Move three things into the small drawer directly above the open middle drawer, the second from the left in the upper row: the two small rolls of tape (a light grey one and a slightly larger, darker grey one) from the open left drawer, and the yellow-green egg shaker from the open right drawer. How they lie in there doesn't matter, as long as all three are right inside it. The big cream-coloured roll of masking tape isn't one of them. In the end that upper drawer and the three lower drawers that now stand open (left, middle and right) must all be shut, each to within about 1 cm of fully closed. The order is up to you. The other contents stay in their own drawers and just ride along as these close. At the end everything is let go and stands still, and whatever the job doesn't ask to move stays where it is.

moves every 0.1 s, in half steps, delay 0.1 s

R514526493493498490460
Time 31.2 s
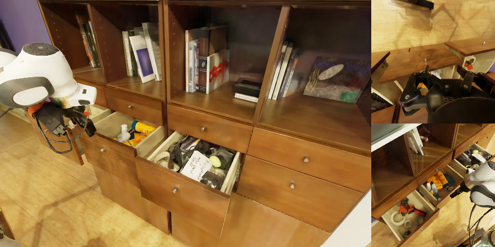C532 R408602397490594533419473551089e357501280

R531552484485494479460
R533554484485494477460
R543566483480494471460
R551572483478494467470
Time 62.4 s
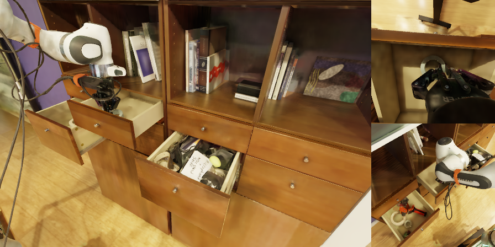C532 R423599422496600491409501542017e375498324

R498498494
R498498494
R498498494
R498498496
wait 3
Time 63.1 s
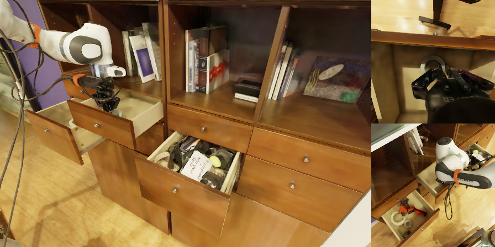C532 R423599422496599490409501542017e375498324

R500496498500500498528
R500494498500500498528
R500478498500500498527
R498466498500502500518
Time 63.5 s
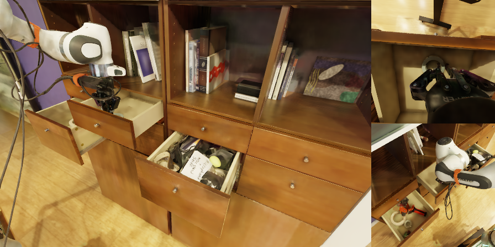C532 R423598422497599490409501542031e375498324

R498436500500502500508
R496410502
R465396520502504502500
R436394536502506504500
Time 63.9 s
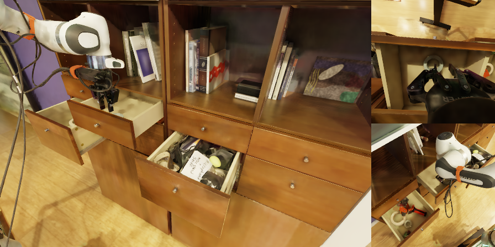C532 R423586421497599490409501542044e373498322

R413428549502508506500
R400464556502508506500
R398494558502508506500
R421510545500506506500
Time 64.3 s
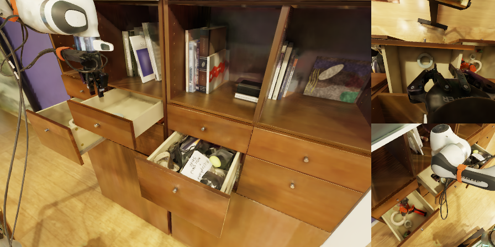C532 R412576427497600491410501543044e371497321

R425514548500506508500
R423516551500506508500
R414516559502508508500
R427514552502508508500
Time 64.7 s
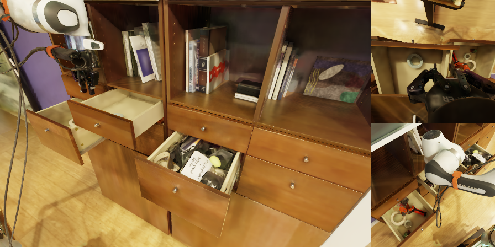C532 R400576432496600491410500544044e370498323

R423518553502508508500
R423522555502508508500
R414526561502508508500
R427526556502506508500
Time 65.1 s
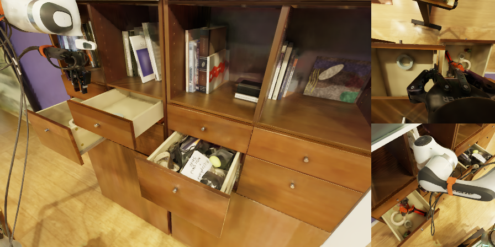C532 R390577437495599491411499546044e370498326

R424534558502506506500
R424540562504506506500
R418546565504508506500
R430542558504508506500
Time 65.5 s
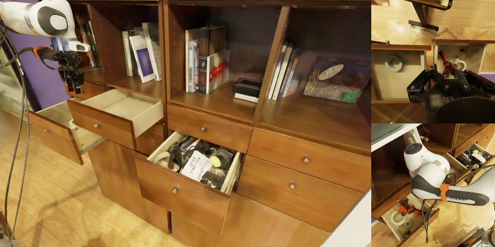C532 R379580443494599490411499546044e370499330

R428548558504508508500
R428552560506508508500
R422560561506508508500
R433552554504508506500
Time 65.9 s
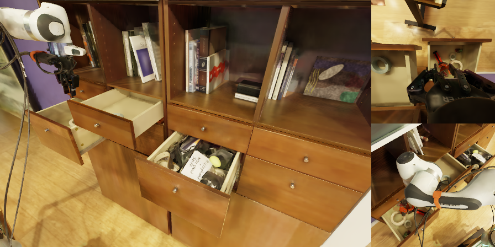C532 R372585447492599491412498547044e370501334

R431558554504508506500
R431562554504508506500
R426570558504508506500
R437562550504506506500
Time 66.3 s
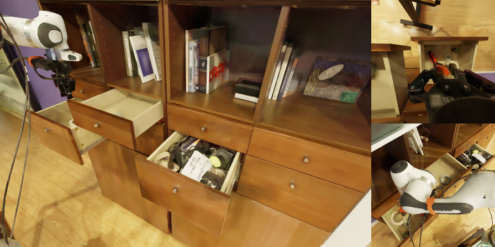C532 R361593453491599491413496549044e370503340

R437566550504506504500
R435568550504508504500
R431574554504508504500
R441566547504506502500
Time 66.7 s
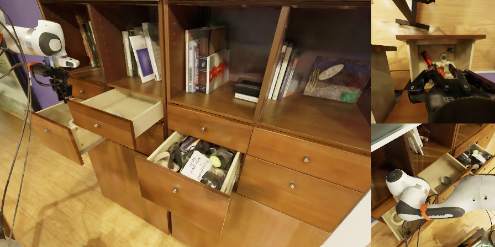C532 R354599457489599492413494549044e370505345

R451578543502506502500
R462588538502506500500
R468590534502506500500
R476602529504506500500
